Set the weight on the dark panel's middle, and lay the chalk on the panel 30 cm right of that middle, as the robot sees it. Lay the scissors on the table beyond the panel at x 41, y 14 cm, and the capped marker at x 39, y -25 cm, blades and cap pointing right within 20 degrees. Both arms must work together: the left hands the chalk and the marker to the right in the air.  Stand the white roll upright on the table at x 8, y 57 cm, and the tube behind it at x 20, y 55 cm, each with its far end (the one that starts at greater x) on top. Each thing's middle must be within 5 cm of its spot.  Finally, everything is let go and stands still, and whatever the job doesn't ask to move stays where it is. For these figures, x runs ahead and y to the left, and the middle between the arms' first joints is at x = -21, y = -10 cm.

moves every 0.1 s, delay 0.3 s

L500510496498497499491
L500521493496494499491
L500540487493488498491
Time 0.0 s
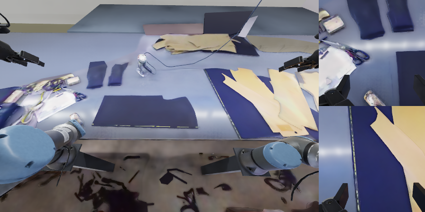C555 R666587370502588547600499498088 L337587375503588548600498497088

L501551483492485497500
L501563478489481496500
L501567476488480496500
L501571476487479495500
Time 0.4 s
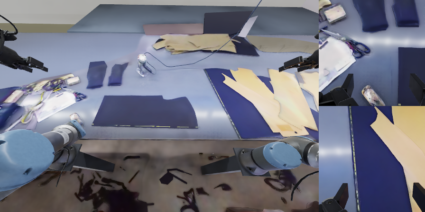C555 R666587370502588547600499498088 L337597372500591542600496507079

L501571476488479495500
L501571476488479495500
L501571475488479496500
L501569476488480496500
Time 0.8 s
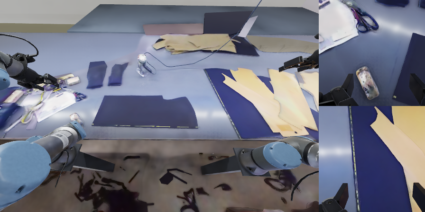C555 R666587370502588547600499498088 L338622363497596528594494533079

L502566477489481496500
L502556481490484496500
L501547484492486497500
L500533489494490498500
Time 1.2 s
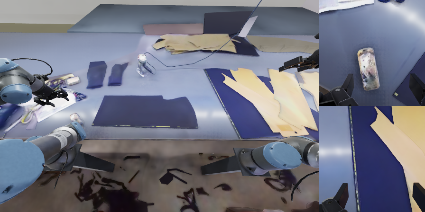C555 R666587370502588547600499498088 L338648354497599512582496558079

L500525491496492499500
L500512496498496499500
L500505498
hold
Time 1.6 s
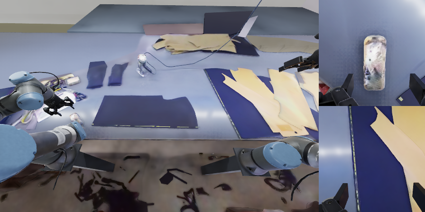C555 R666587370502588547600499498088 L338664349499600501571499571079

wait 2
L500510499500502500500
L499520498500504500500
L499532497500505500500
L499535498500504500500
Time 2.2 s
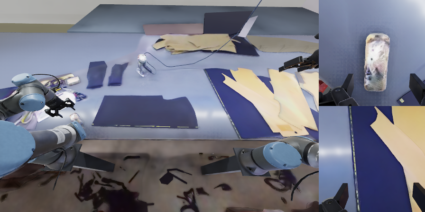C555 R666587370502588547600499498088 L338666348500600500569500572079

L500535498
L500531499
L500525499
L500522500
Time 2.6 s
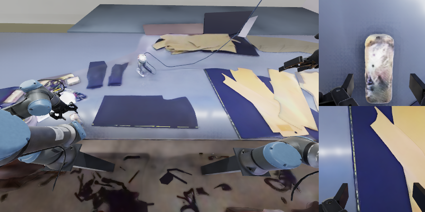C555 R666587370502588547600499498088 L338676347500600500573500569079

L500515500
L501511500
L501505500
L501504499
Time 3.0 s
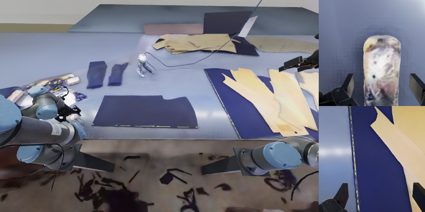C555 R666587370502588547600499498088 L338686347500600500573500568079

L500502499500500500460
L500502499500500500460
L500501500500500500460
L500501500500500500460
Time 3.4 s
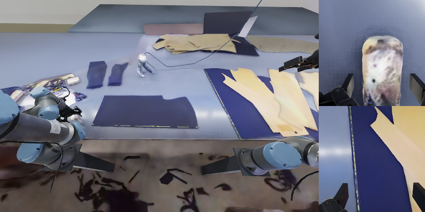C555 R666587370502588547600499498088 L338688347500600500573500568079

L500501500499500500460
L500500500499500500460
L501500499500500500460
hold
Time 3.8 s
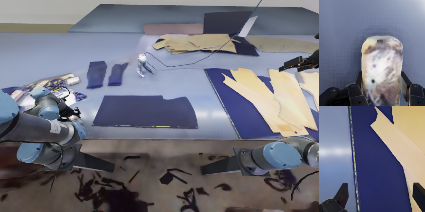C555 R666587370502588547600499498088 L338689347500600500573500568051

hold
hold
hold
L500490500
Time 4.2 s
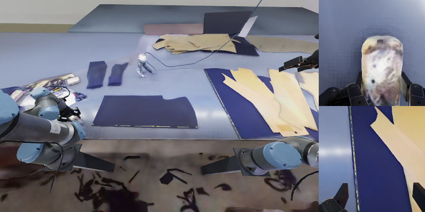C555 R666587370502588547600499498088 L338689347500600500573500568051

L500480500
L506462503
L514453504
L536457509
L553470511
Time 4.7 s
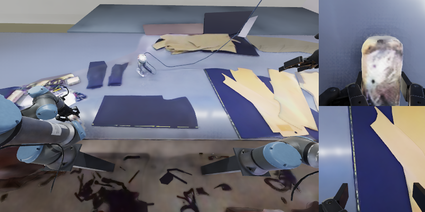C555 R666587370502588547600499498088 L338686347500600500573500568051

L568486514
L569494514
L571499515
L571499515
